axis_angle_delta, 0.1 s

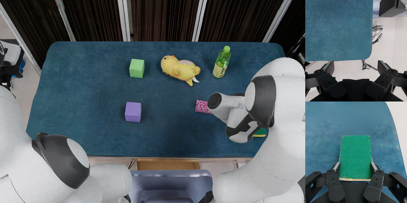R 354 -371 41, 3 -64 -77, -100 -5 1, 54. L 313 553 391, -1 -2 -100, -100 -3 1, 85. Camera -165 51 1151, 50 2 -87, 5 -100 0

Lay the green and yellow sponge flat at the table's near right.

right position: 0.0 -0.1 -0.7; rotation: 0.07 -0.69 0.72 0.6; gripper: 4.0
left position: 0.0 0.0 0.0
